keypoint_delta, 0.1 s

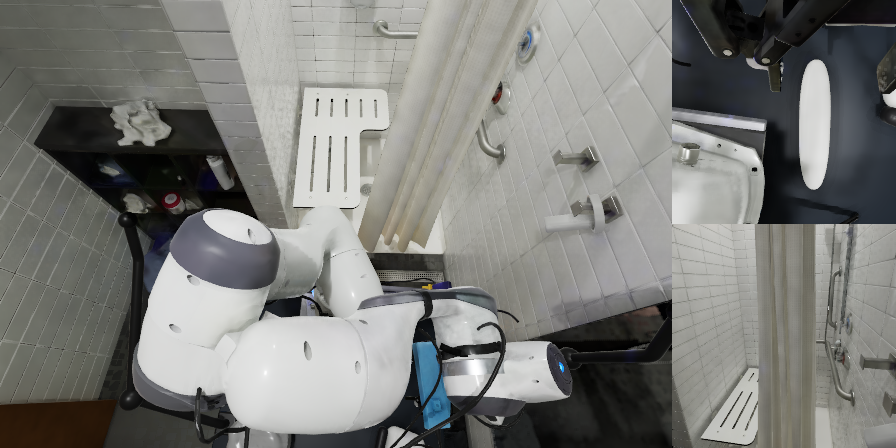R 161 798 23, -47 88 -1, 4 1 -100, 70. Camera 1390, 0 89 46, 100 0 0

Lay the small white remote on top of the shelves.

R490551475470481493471481502
